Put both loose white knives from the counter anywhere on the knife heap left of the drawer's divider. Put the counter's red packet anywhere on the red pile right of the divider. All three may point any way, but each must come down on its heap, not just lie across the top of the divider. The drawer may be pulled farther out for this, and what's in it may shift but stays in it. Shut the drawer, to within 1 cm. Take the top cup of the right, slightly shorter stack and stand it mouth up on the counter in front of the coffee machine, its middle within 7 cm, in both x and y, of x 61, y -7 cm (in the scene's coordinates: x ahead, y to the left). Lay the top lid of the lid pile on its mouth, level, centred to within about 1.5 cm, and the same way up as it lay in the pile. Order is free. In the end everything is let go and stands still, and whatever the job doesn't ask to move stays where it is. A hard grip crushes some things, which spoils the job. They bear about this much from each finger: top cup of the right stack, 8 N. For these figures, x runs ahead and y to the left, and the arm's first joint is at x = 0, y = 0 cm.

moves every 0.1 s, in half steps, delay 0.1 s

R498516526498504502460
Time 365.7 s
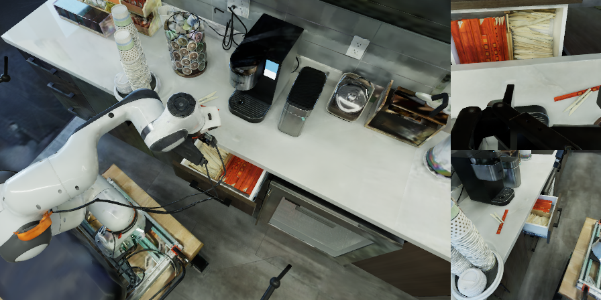C563 R479732382506596528415490552088e378670294

R497530551496508501460
R497544575495512503462
R497538567495510503473
R498540571497512503482
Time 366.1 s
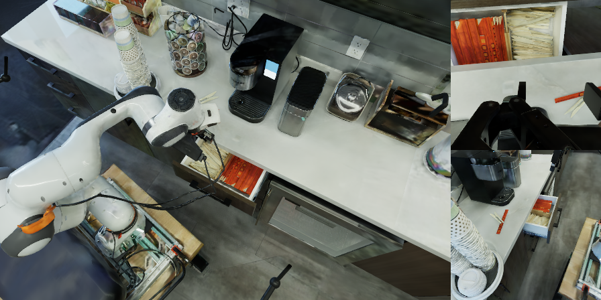C563 R478735388506597525417491555060e380668297

R499540576497514503492
R499542586497516503500
R499532567498512502500
R498534571497512503500
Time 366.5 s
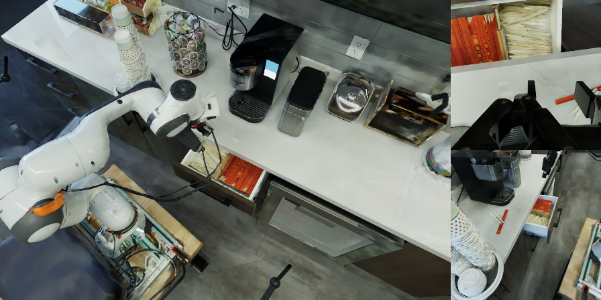C563 R478742397506597522420491559047e384665303

R501534576497514503500
R501536586497516503500
R502526570498512502500
R503528575497512503500
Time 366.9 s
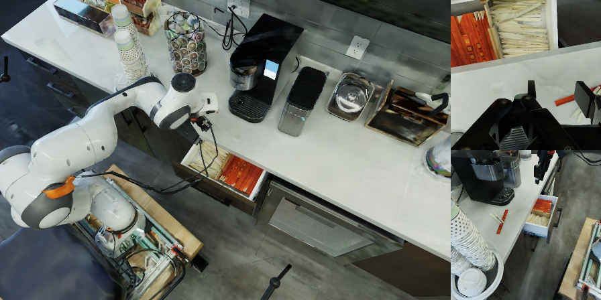C563 R477748407506598519423492563047e389663310

R504530581497514503500
R504536591497516503500
R503528575497512503500
R503532577497512503500
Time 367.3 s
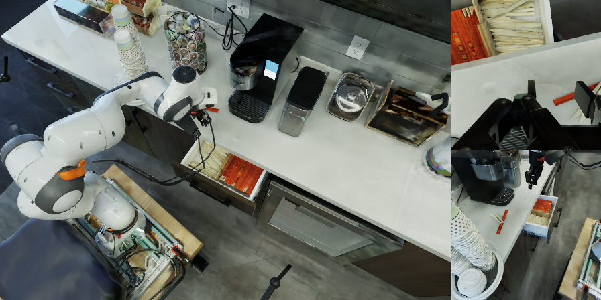C563 R476753415506598517426493567047e393661317

R504534581497514503500
R502538591497516503500
R502528574497512503500
R503532579497512503500
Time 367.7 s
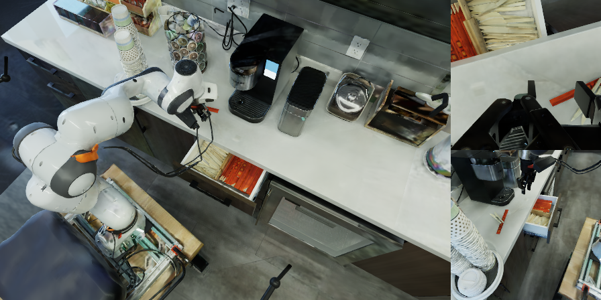C563 R476759424505599514429494570047e399661326

R504534583497514503500
R504538591495516503500
R503530575496512501500
R507534577496512501500
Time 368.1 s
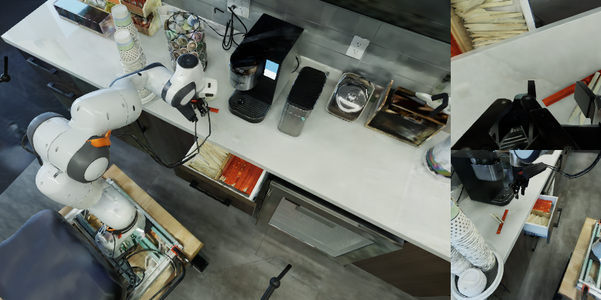C563 R474765436503599511433494574047e405662336

R508536580496514501500
R509540588494516501500
R508530572494512499500
R507534576494512501500
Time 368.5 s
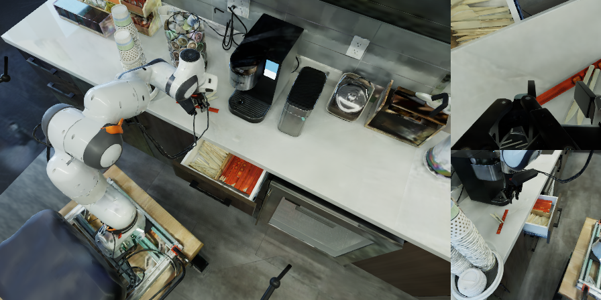C563 R474770444502600509437494578047e410664344

R506536579494514501500
R507540588494514501500
R507532569494512501500
R506536571494512501500
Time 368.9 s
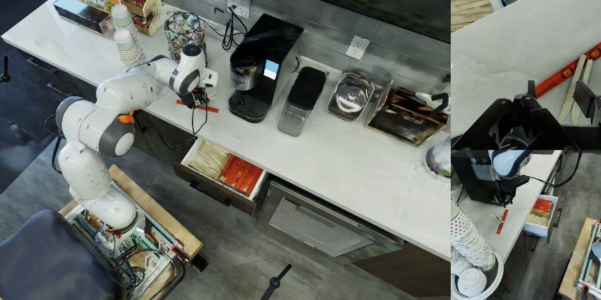C563 R473776456502600507442495581047e415668354

R505538575491514502500
R504540581491514502500
R505548579489514502500
R509550570491512502500
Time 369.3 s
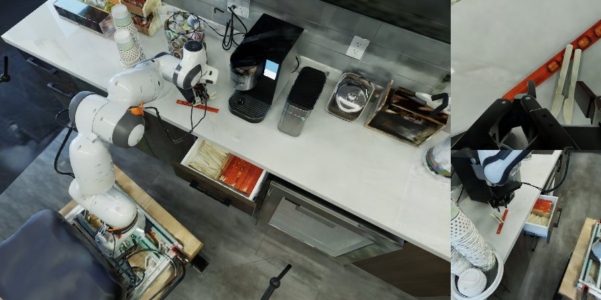C563 R473783466501600505446496584047e419673363

R511548558492510500500
R513534544494508501500
R513528532494508499500
R513522524494506499500
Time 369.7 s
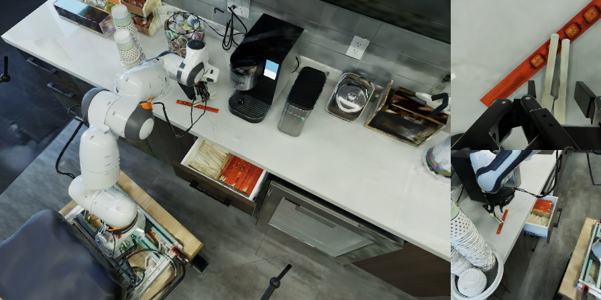C563 R474790474500600503449497586047e423680372

R511518517494506499500
R509516514494504499500
R509514512494504499500
R508514510494504499500
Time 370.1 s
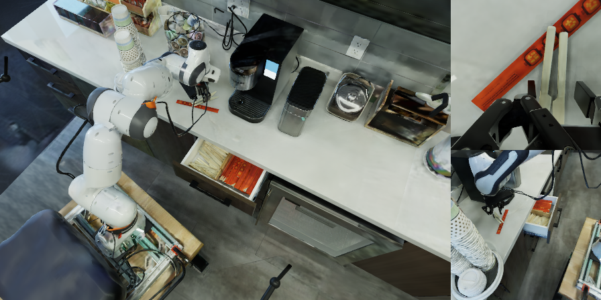C563 R475794476499600502450498587047e425683375

R508512510496504499500
R508512510496504499500
R506506508497504497500
R507502506497504497500
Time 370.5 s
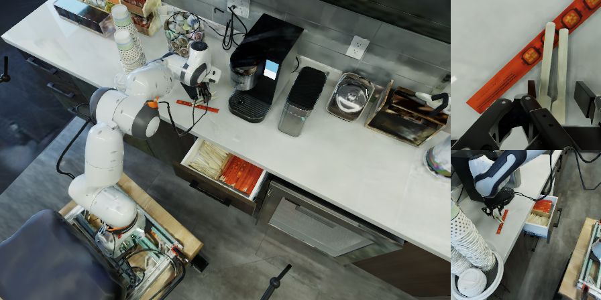C563 R475797477499600501451498587047e426684377

R505498503497504497500
R505496503
R505496503
R506496501
